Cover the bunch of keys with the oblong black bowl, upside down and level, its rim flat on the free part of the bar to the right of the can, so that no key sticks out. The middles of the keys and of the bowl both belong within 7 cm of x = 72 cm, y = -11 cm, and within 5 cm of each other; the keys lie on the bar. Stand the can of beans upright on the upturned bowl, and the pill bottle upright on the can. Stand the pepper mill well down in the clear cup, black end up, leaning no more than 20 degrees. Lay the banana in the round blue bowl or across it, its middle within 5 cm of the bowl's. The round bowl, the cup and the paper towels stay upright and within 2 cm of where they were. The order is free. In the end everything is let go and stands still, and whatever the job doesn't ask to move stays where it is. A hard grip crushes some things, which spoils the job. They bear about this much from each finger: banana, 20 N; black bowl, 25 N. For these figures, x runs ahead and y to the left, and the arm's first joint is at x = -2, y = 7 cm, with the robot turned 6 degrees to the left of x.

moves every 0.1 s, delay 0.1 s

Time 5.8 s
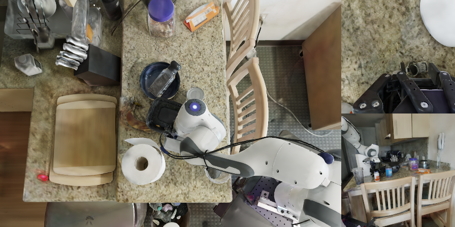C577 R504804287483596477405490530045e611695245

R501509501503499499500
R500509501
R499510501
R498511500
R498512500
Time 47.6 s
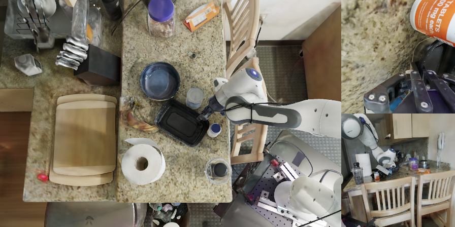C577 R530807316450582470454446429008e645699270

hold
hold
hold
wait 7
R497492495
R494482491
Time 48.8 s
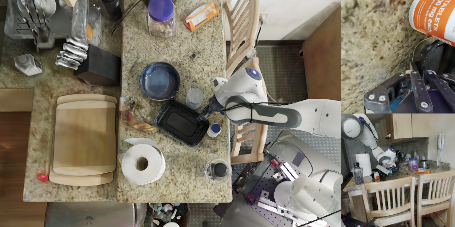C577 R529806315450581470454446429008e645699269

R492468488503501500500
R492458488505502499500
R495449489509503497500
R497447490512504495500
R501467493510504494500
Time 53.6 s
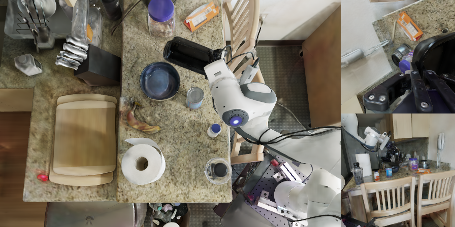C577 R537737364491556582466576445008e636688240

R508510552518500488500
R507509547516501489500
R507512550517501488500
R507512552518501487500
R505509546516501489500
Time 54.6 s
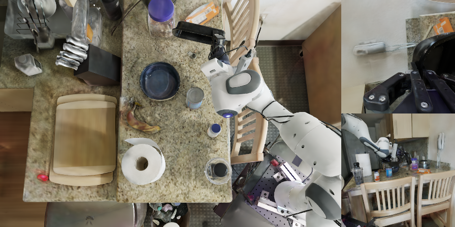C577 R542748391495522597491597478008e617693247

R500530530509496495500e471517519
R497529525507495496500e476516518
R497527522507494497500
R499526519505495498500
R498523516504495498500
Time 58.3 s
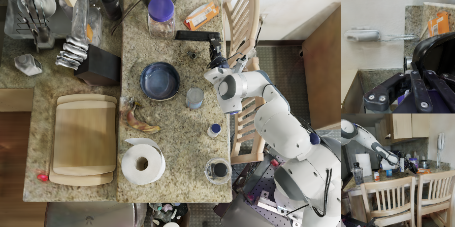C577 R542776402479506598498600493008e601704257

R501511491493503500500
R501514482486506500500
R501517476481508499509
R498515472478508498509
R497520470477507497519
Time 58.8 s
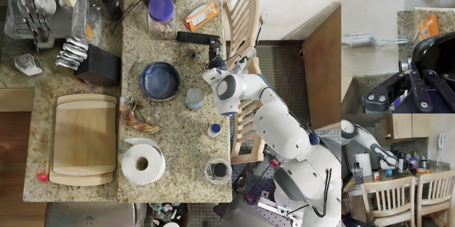C577 R543780399486515598495599484014e601704257

R498519473478507496512
R500520477478507495523
R500522480478507495513
R501524483479506495525
R501525486480506495515
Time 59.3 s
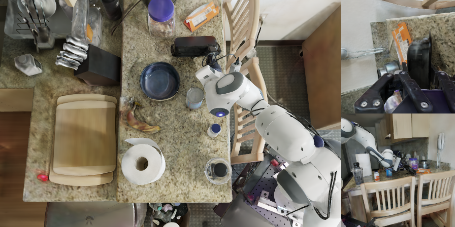C577 R542787391498541591493591459041e602702256

R501528489481505495525
R500529491483505495517
R501525495487503495509
R501522497489502496509
R500518499491501497509
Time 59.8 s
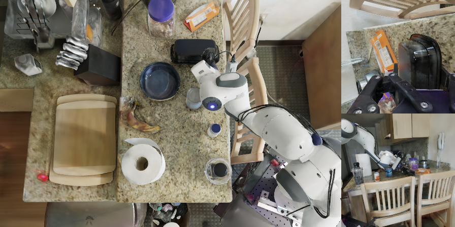C577 R542795388507559580493581441068e602703257

R500515501492500497507
R499512502494500497500
R499512502494500498500
R498512501493500498500
R497512501493500498500
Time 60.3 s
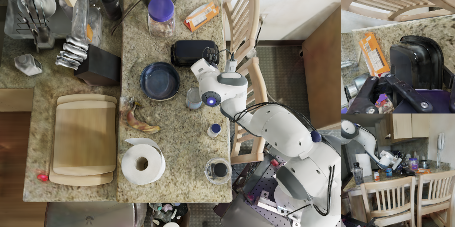C577 R543799387508566575493575434077e602704259

R497509502495500498500
R497506503497500499500
R498504503
R498504503
R498503503
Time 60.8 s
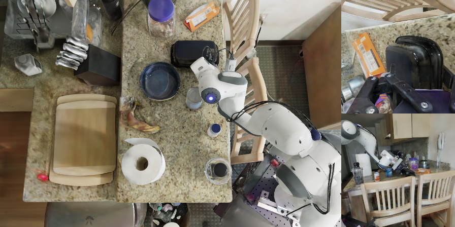C577 R543801386508569572493572431076e602704260

R498503502
R498503502
R499502502
R499502502
hold
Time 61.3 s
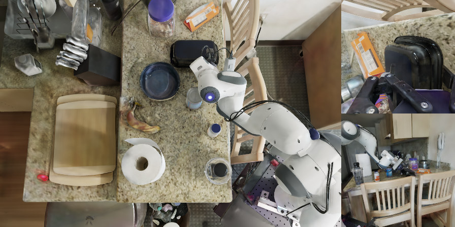C577 R542802387509570571493571430076e602705261

hold
hold
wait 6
R500501493495500500500
R500503486490500500500
R500503480485499500500
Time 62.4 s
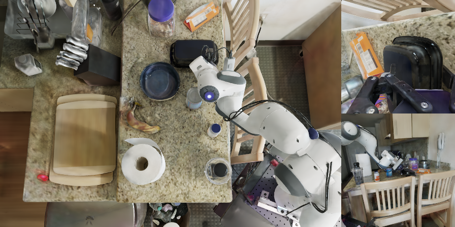C577 R542803386509572569493570429076e602705261

R501501476483499501500
R501496475482499501500
R502493474481499501500
R501470480483500502500
R500448486486500504500
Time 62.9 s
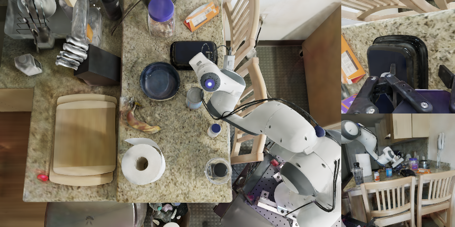C577 R541804379508586551492551415076e606703262

R495434487487501506469
R491430484487502507469
R481439476485503508472
R472450470483503508483
R467466469484503507493
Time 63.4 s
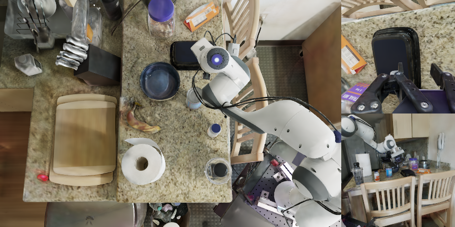C577 R537782372501594533486533407049e611699259

R466477470485503506500
R466485473486503506500
R475493485490503504500
R475496487491503503500
R473497486490504503500
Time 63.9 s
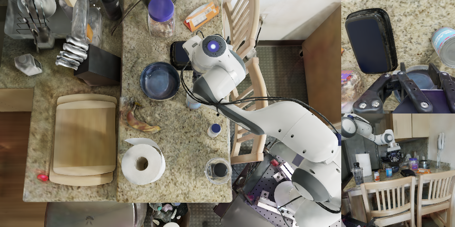C577 R524772358493599515483513402045e610700259

R468496481488505504500
R474496487491505503500
R473498486492506503500
R471500484491507502500
R466501479489507503500
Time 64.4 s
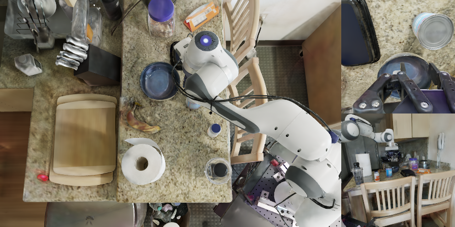C577 R514770349488599502482499402045e606703262

R473502486492507502500
R472504486493507501500
R470507484492507501500
R465508479491507501500
R472508486493506501500
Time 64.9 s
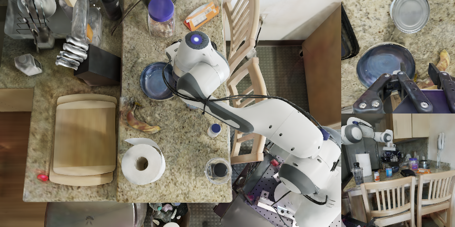C577 R503770339483598490480486403045e602707264

R471511486494506500500
R470513484494507500500
R466515479493507500500
R472513484495506500500
R471515484495506500500
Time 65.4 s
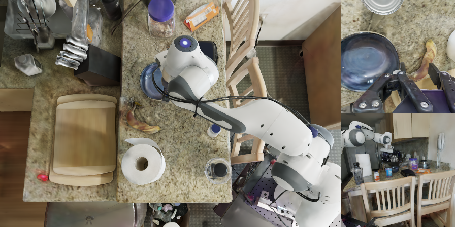C577 R492773330480596480478476405045e598711267

R470517483494506500500
R466519480493507500500
R472517486495506499500
R473522486496506498500
R473526486496506498500
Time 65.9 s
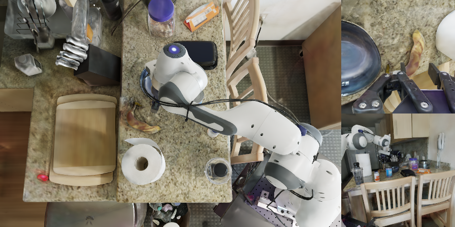C577 R481777321477593472478468408045e593716268

R472529484496506499500
R477525490498506499500
R480525494500506499500
R483524498501506499500
R485523499501506499500
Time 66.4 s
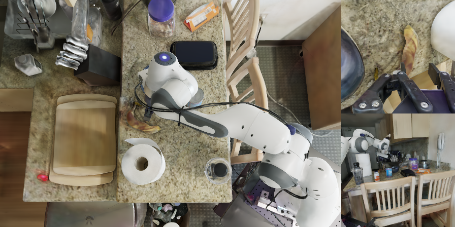C577 R475785314478592467478463410045e589720269

R486522500501506499500
R488521500501506499500
R489519501502506499500
R491517502502506499500
R492516502502506499500
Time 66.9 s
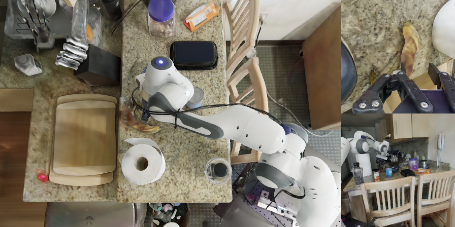C577 R471790312477591466477461411045e587722269

R492516501502506499500
R493516501502506499500
R494515502502505499500
R496513502502505499500
R497511503502505499500
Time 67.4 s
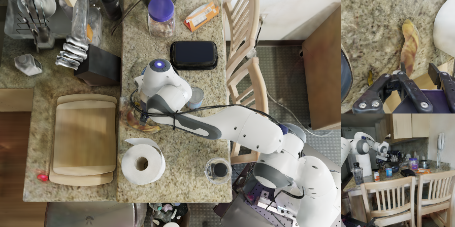C577 R470792311477591466477461411045e587723269

R498510504502505499500
R498509504502505498500
R498509504502505498500
R499509504502505498500
R500507503502503498500
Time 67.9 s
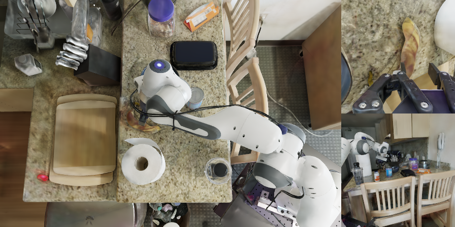C577 R469793311476591467475461411045e586724269

R502505503502502499500
R502501503
R503500502
R503498501
R503498500
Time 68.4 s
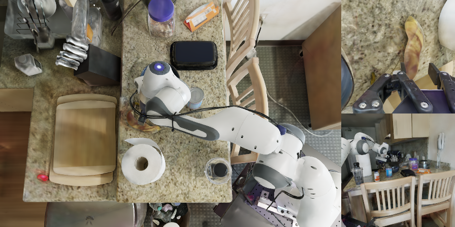C577 R468795312476592468473462412045e586724268

R503498499
R502498499
R502498499
R501499499
hold
hold
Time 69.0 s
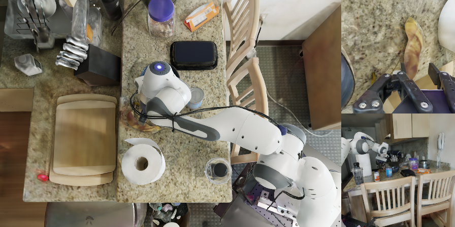C577 R469795312476592469473463411045e586723268

hold
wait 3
R497511496
R494520493
R493525490
R492525490
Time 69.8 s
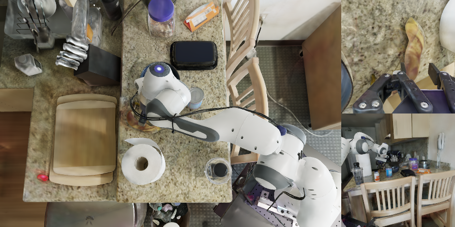C577 R469798311476592469472463411045e586723268

R492522492
R492519495
R493516497
R493514497
R493513497
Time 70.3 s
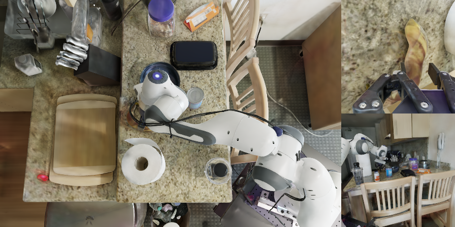C577 R467804308477592469472464411045e585724267

R493513497
R492513497
R492512498
R493509499
R494506499
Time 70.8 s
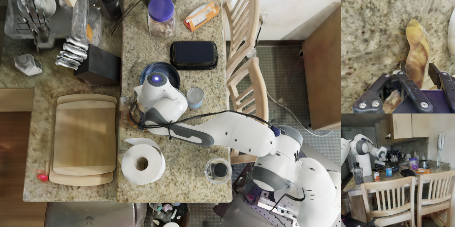C577 R467807307477592470472464411045e584724267

R494504500
R494503500
R494503500
R495503500
R496502501
R496501502
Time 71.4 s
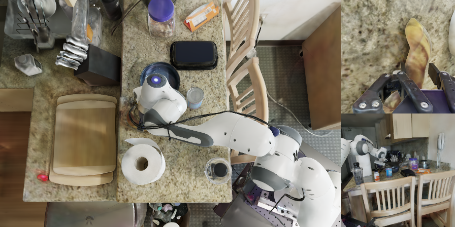C577 R466809306477592469472463411045e584725267

R497499503
R498500503
hold
hold
hold
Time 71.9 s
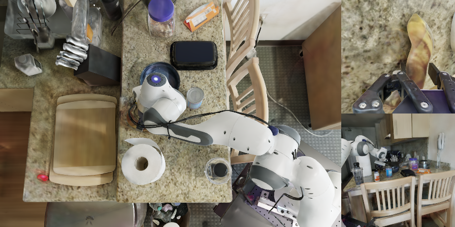C577 R465809307475592469472463411045e584726268

R502500498
R502500498
R502500498
R502500498
R502500498
R502500498
R502500499
R502500499
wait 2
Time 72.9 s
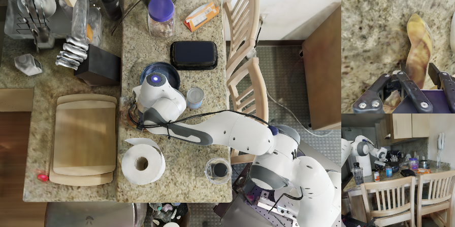C577 R465809307476592469473463411045e584726268

hold
R501500500500500499484
R501500500500500499484
R500499500500500500487
hold
hold
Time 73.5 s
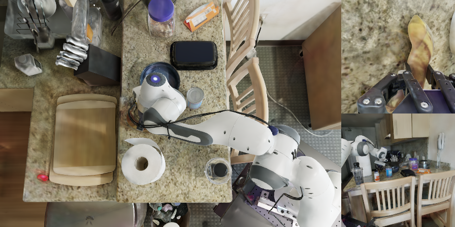C577 R465809307477592468473463411030e584726268

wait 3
R501487500501499500500
R504476499503498500500
R512457496507493500500
R520442492511489500500
R519450490509490500500
R516466489506493499500
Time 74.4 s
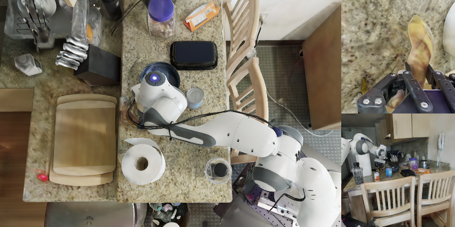C577 R467800307478594473478468408030e585723266

R514485491503496499500
R511499494
R509504496
R507502496
R505499498
